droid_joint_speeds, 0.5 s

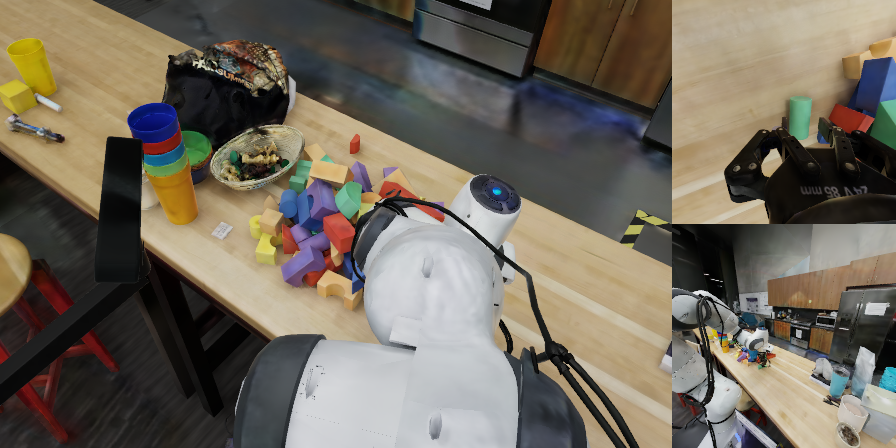R joints 1 -23 9 -159 23 143 22, 394 89 51, 11 19 -97, 48 85 22, 54. Camera -187 -7 873, 61 29 -74, 42 -91 0

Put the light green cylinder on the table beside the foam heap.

[0.03, 0.09, 0.00, -0.02, 0.05, 0.12, -0.04, 0.37]
